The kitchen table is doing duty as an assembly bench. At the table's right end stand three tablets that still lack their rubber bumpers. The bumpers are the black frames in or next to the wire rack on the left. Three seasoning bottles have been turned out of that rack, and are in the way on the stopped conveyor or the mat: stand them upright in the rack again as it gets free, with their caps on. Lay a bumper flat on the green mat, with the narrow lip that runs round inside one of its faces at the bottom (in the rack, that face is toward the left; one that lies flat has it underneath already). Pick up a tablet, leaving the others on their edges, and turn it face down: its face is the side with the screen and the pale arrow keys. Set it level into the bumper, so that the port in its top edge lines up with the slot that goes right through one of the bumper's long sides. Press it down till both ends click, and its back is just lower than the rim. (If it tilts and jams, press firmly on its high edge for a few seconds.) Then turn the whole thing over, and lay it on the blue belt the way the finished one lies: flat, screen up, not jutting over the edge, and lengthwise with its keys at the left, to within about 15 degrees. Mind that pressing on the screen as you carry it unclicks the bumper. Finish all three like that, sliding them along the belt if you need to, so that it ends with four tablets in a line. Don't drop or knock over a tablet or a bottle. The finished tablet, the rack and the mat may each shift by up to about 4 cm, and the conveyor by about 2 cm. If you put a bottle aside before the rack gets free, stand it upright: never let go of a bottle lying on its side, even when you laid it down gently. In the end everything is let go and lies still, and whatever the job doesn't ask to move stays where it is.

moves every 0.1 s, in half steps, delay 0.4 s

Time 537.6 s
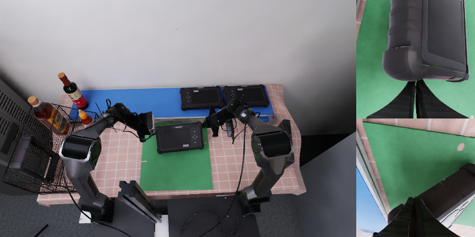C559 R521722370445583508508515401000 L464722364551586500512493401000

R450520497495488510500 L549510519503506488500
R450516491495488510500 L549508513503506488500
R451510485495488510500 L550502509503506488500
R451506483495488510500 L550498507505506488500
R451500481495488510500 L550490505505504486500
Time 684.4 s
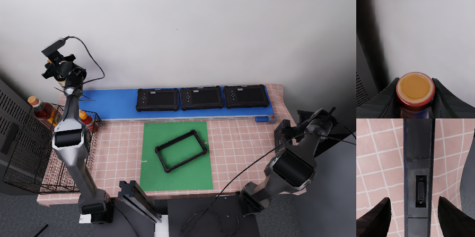C559 R614706346503599515599500484047 L360657414427538557562501578029

R504498502
hold
hold
hold
R504512506 L509474486
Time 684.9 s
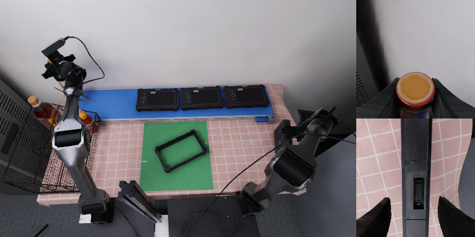C559 R615706347504599516599499483047 L360657414427538557562501578029

R503524510 L515448473502498500490
R503526512 L518442469
R498532508 L522426461506498500490
R494540502498500500500 L528416457508498500490
R492538500 L526428463506500498490
R492540500 L526430459506500498490
R492540500 L528432455504500498490
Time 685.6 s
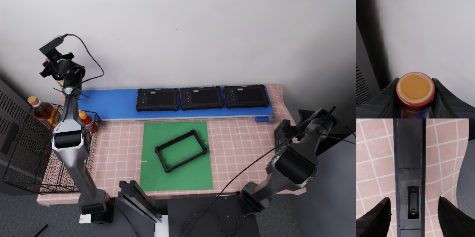C559 R617708349505598517598498482047 L361652411427538557562501579029

R490538497 L528446461
R490526497 L524446453502500498490
R490514497 L525446445502500496490
R490508497 L521454451
R490508497 L517458443502500498490
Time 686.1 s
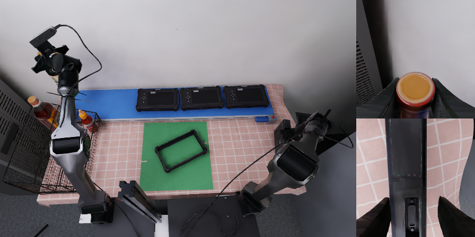C559 R617715349506598517598498481047 L365637403426537557560497580029

R490508497 L513462435500500498490
R490508497 L509472444
R490506497498498502460 L501482440496500500490
R494504498498500502460 L493490438494498500490
R498502498500500502465 L489498447492496500490
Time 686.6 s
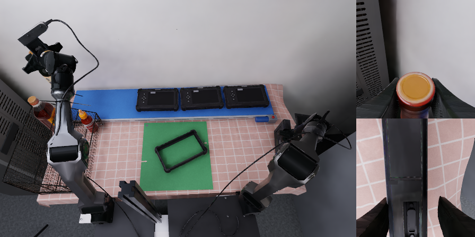C559 R617717349506598517598498481047 L368625391426537556558495581029

R498502498500500502465 L483502445492496500490
R498502498500500500465 L477504441492496500490
L481506451494498500490
L475508449494496502490
L469512446494494502490
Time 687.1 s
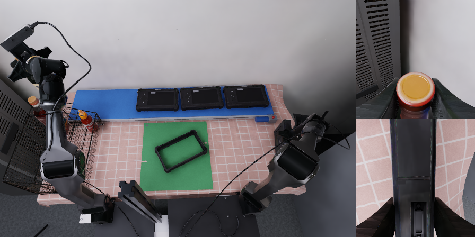C559 R616717349505599516598498482035 L367619376424539553556496583029

L470514458494496502490
L460518466494496504490
L447524471496496506490
L451524483498498504490
L448530493498498506490
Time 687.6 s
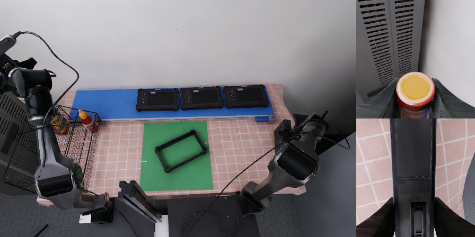C559 R616717349505599516598498482036 L361617360421541546550498587029

L444532501500498506490
R496480500 L452530507
R496464500 L465522514502502504490
R494452500 L477516519
R498452504 L489510521502506502490
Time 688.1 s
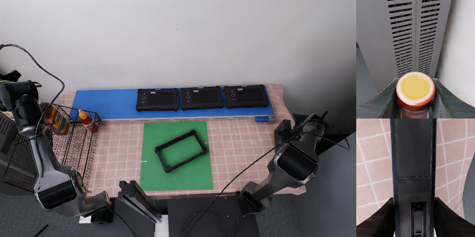C559 R616717349505599516598498482035 L351620349417540539543502590029

R504446508 L495508522502506502490
R509442513508500492490 L497508522502506502490
R513438515509500490490 L497508524502506502490
R513438515509500490490 L499506522502506502490
R511440513509500490490 L499506522502506502490
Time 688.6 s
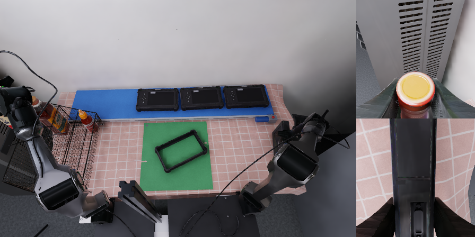C559 R613716347501599512598502482035 L345623347416539536540502592029

R509442513509500490490 L499504520
R509442513509502490490 L499504514
R511446513509502490490 L499504510
R513452513509502490490 L498506506
R513456513509500490490 L498506504
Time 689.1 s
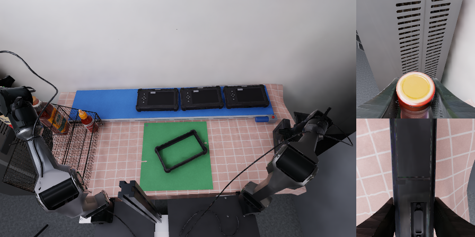C559 R613712348500599513598502483035 L344623348416539538542502591029

R513458513509500490490 L498504502
R513460513509500490490
R511468511508500492490
R506480506504500494490
R502492502
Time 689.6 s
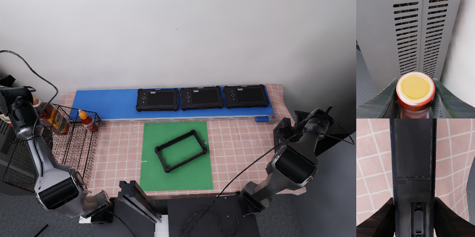C559 R613710348500599513598502482035 L344624349416538539542502591029

hold
hold
hold
hold
L502512498496500494490
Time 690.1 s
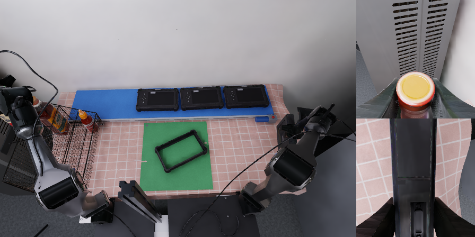C559 R614705349504599516598499482035 L344624350416538539542501591029

L504526498493498488490
L502554498493498488490
L500578496494498492490
L500576494496498496490
L500576494
L500570492500498500490
L500552492
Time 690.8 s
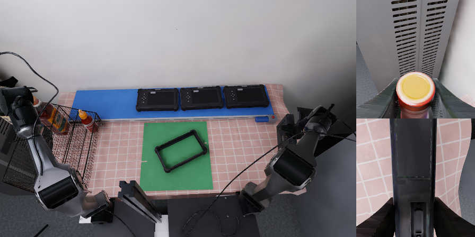C559 R614705349504599516598498482035 L345629350418543538543502590029

L501558490
L501566488500496502490
L501560488
L499564486498494502490
L497568484498492502490
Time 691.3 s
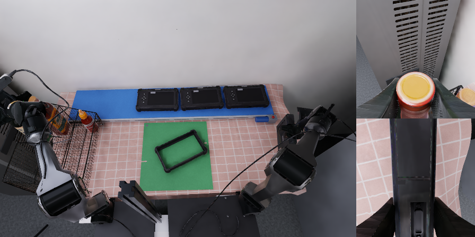C559 R614705349504599516598498482035 L344647350419546536542503591029

L497558482498492502490
L495560478498490502490
L491558476498490504490
L491554476496488504490
L489542475496488504490
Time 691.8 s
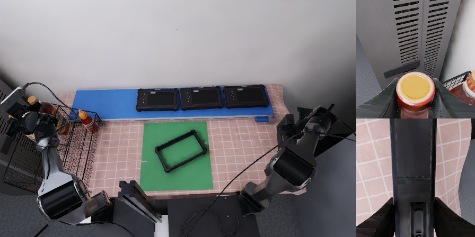C559 R614705349504599516598498482035 L345662349419546536542503591029

L487530475494488504490
L487524473494486504490
L485522471494486504490
L486522467494484504490
L484516467494484504490
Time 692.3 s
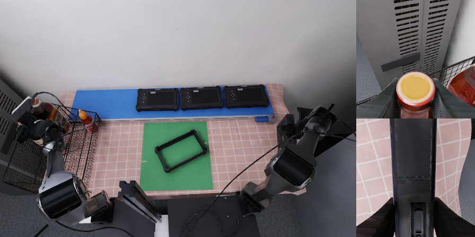C559 R614705349504599516598498482035 L345672349419545537542502591029

L484508467494484506490
L487512471494486502490
L491514476494488500490
L491514476494488500490
L491516480494488498490
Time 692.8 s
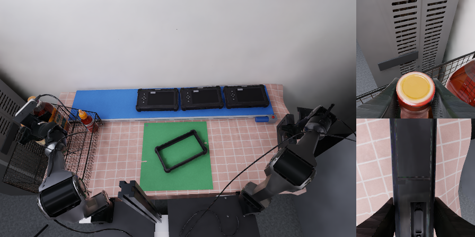C559 R614705349504599516598498482035 L345675349419544538543501590029

L493520482496490496490
L493520482496490496490
L493520480496488496490
L491520476494486498490
L487520471494484498490
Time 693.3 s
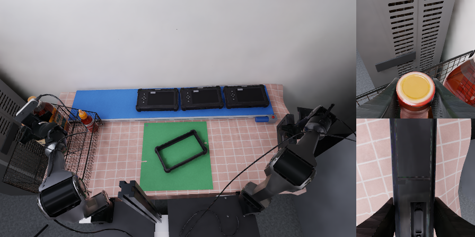C559 R614705349505599516598498482035 L346675351419543540545501589029

L488520469494484498490
L488520469494484498490
L487520471494484498490
L489518471494484498490
L491518476494486498490
L493516480494490498490
L493514484494494498490
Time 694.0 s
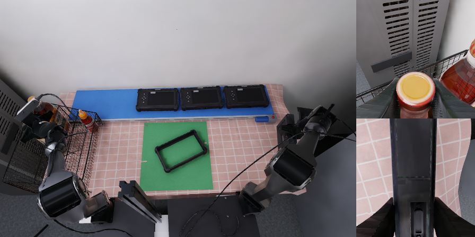C559 R614705349505599516598498482035 L346675352420543542547500588029

L495514488494496500490
L496514492494496500490
L498514492494498498490
L498512494
L498512494
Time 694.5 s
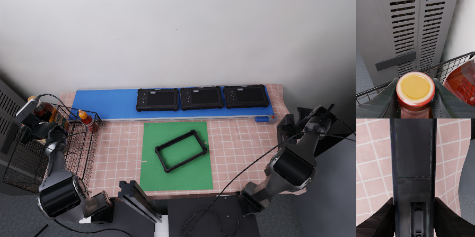C559 R614705349505599516598498482035 L346675350419543539543499590029

L498510494
L498510494
L498510494
L498508494
L498508496
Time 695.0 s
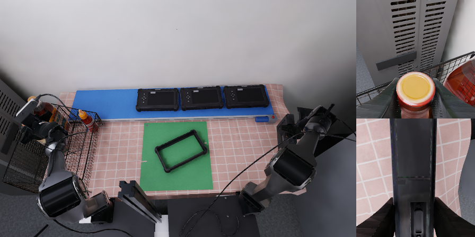C559 R614705349505599516598498482035 L346675350419544539543500590029

L498508496
L498508496
R470494500504506506490 L498506496498498500531
R442486501507512512490 L498508496498498500531
R418484500511516519490 L498506498500498500524
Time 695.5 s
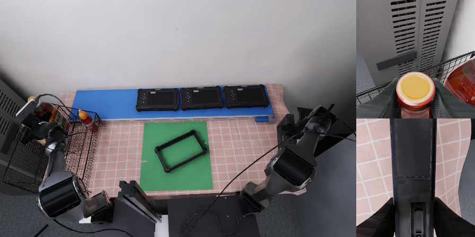C559 R614705349505599516598498482035 L346675350419544539543500590029

R428492498507514518490 L503494510508502498506
R422496500507514520490 L505488514510502499500
R416498502507516522490 L505488514508502500500
R404496505511518525490 L505488514508504500500
R424498506509514520490 L503488512506504500500
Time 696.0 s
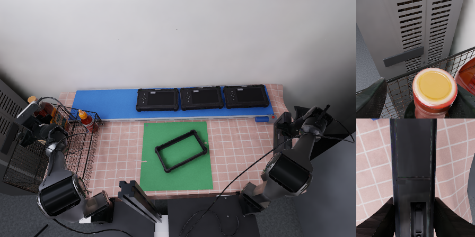C559 R607702350503598521597502477035 L345678347418546534541505591059

R425498510509514520490 L528476501502506502500
R421498518511514523490 L553464491500510504500
R413496522513518525490 L571458482500512506500
R429498520511514521490 L555472475498506504500
R429498520511516521490 L545486476494510506500
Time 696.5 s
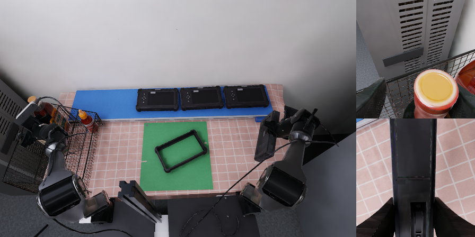C559 R591700351495596527594514468035 L345678348418545535540502591059

R425498522513516523490 L541492482491516510500
R415496526515518525490 L545492484489522513500
R431496520511514523490 L535494488491518510500
R431494518513516523490 L534492494491522512516
R425494518515518525490 L538492496491524516516
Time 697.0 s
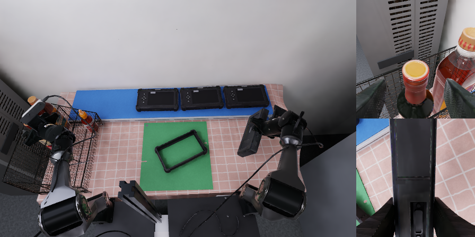C559 R576700354487593535588527462035 L356670346420542542548503588059

R415492522517520529490 L544494498491530516507
R409488521516520533490 L548492500491532518500
R409486519518520533490 L548490502491532520500
R417484520518518531490 L546494502491530520500
R419482520518518533490 L548494504491532520500
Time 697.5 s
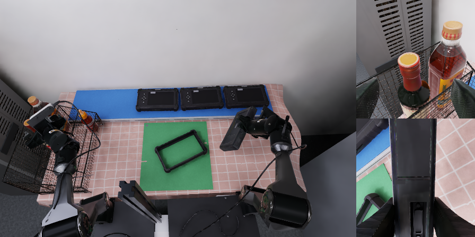C559 R561699357479587544580541457035 L363668344423537551558511580074

R419480522520518535490 L552494505491534522500
R431480520518518533490 L548494506493530520500
R429476522520518535490 L550496507493532520500
R425474522522518539490 L554496507493534522500
R441474521520514531490 L546496506493528520500
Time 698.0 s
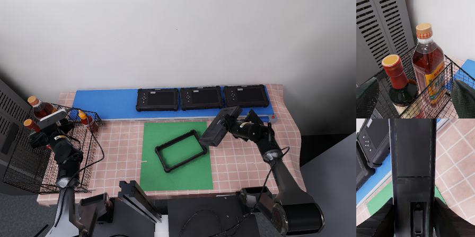C559 R542698359468577555566560455035 L372665344430531565572523566074

R439472523520514535490 L554500507495532520500
R433470525524514539490 L562500507495536524500
R425468526526514545490 L572500508495540528500
R427466526528512547490 L576500510494542530500
R434460529525512549490 L576500508494542530500
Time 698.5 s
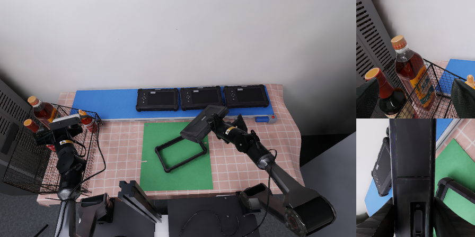C559 R526696361457563565546577456035 L381663346441525577580536549074

R440458531527510553490 L576502506494542532500
R442454529527506553490 L578502506496542532500
R445452527529504554490 L578508506496542530500
R447452523529502554490 L580508506498542530500
R451450519531500554490 L580508506498542532500
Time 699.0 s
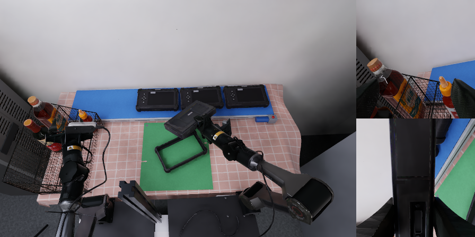C559 R511693363447542574520591463035 L394662347460517590581552526074

R469456512524500539490 L580508506498542532500
R484462505519498523490 L582508504498542532500
R496468504515500513490 L582510504500542532500
R498474502514500507490 L582512504500542532500
R500476502512500507490 L584514504500542532500
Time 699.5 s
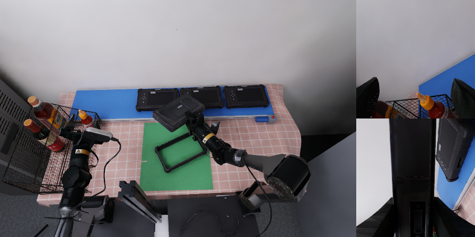C559 R500690368440515579489596473035 L410662349483513598572569503074

R500476502512500507490 L584518504500540532500
R500478502510500507490 L584522504500540532500
R500482502508500504490 L582522504500540530500
R500490502 L582522504503540528500
L584522502503540528500
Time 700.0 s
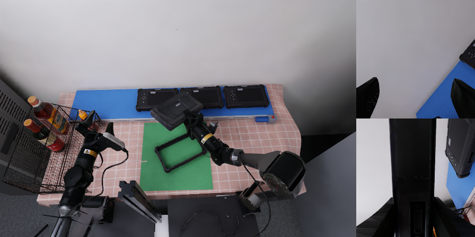C559 R499688368439509579483596477035 L426663350509512599553584485074

L584522502505540528500
L584520502505540528500
L586516502507540528500
L588514503507540526500
L582516502509538526500
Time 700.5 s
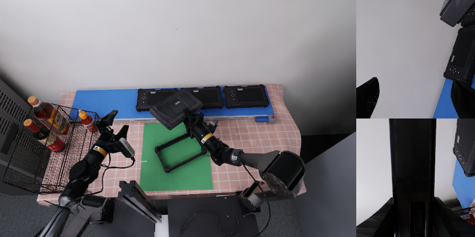C559 R499686368439504579481596480035 L442667352533517593526593474074

L572514502507534522500
L562512499507528516500
L552508499505524512500
L544508498505520510500
L536506500504516506500
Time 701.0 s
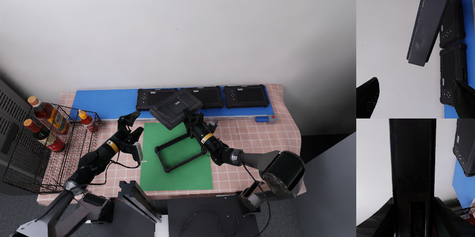C559 R499686368439504579481596480035 L459673352552524582499596473074

L530502498506514506500
L526500499504512504500
L524500499504510502500
L524500499502510502500
L524502497504510504500
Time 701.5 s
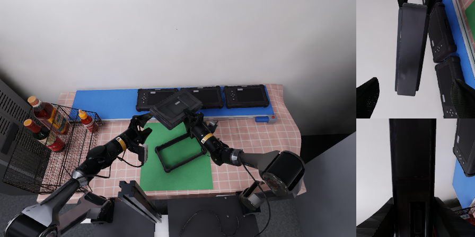C559 R499686368439504579481596480035 L468677353561528574485596476074

L518498499502508500500
L512498497502506500500
L508494498
L506494498
L506494498
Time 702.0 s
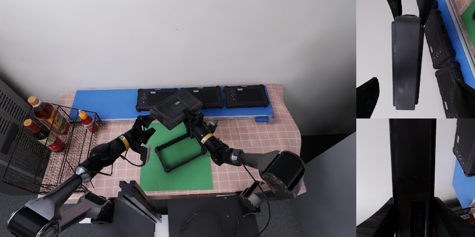C559 R499686368439504579481596480035 L471678353564530571480595478074

L506496498
L506496498
L504498500
hold
hold
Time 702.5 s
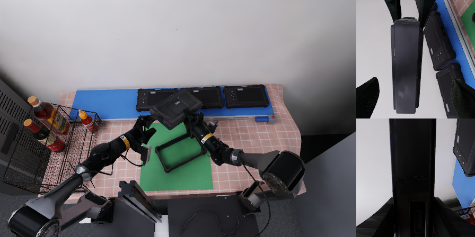C559 R499686368439504579481596480035 L472678353565530570479595479074

hold
hold
L509500514502500498500
L519500525504500498500
L523498529506500498500
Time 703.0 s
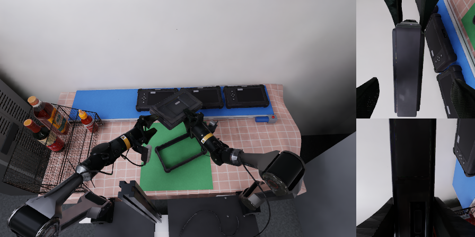C559 R499685368439504579481596480035 L473677352566529569479596479074

L517498521
L515498515502500498481
L513502513502502500481
L515502513502502500490
L515502511
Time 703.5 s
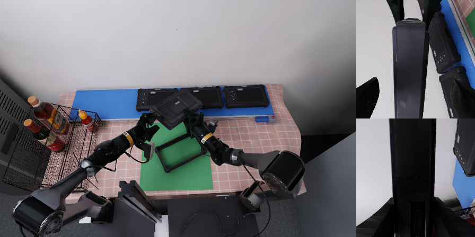C559 R499685368439504579481596480035 L475678356566528570480596480074

L513502511
L513504511
L511502511
L508500504
L506498500
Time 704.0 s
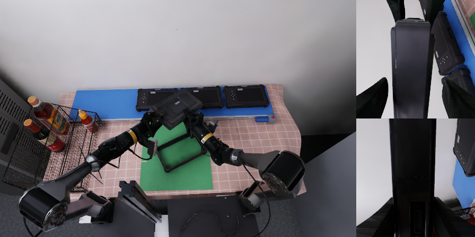C559 R499685368439504579481596480035 L478678359566527570480596481056

L504498498500500500460
L502500498500500500460
L502500498500500500460
L500502498500500500466
L500502498500500500466
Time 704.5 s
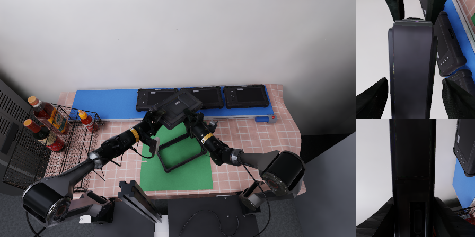C559 R499685368439504579481596480035 L479679361566527570481596481048

L500502498500500500466
hold
hold
hold
hold
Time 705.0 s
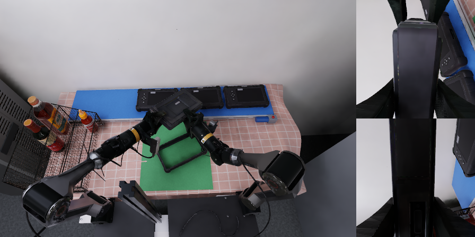C559 R499686368439505579482596480035 L480679361566527570481596481035

R500500500500500500540
R500500500500500500540
R500502500500500500538
R502510498498500496518 L504492500
R502514498 L506484500
R500514498 L506482500504504498490
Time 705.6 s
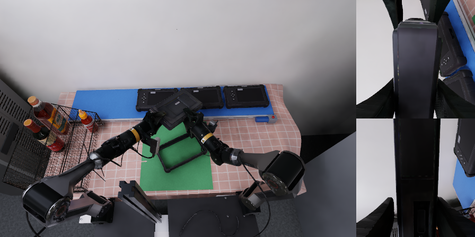C559 R499685368439503579481596481051 L479679361565527571481596481035

R500514498 L504484500504502498490
R502514498 L504484500
R502512498 L504486500
R502512498 L504488500
R519518475494500494500 L502488500
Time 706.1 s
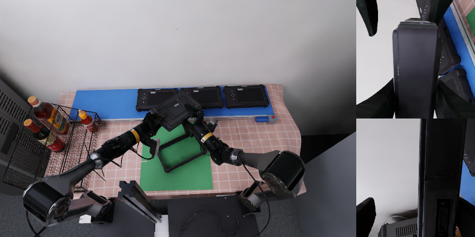C559 R499684369439502579479596482079 L479681361565530570479596479035

R537522452492500492500 L502490500
R551526437491502487500 L500490502
R541528452491502489500 L496492504
R534536466487502475500 L496494504
R530546469484500461500 L498492504
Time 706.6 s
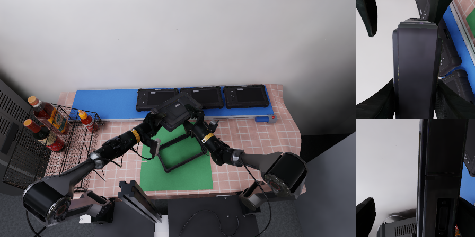C559 R500683367439502579481597483079 L480681360566529569479596480035

R530554471479496449460 L498492502
R529560477477494445460 L500492502
R531558484475492447460 L498502494500504496490
R537554488477492449460 L499512484498506496490
R544552492475490449467 L499520476496508496490
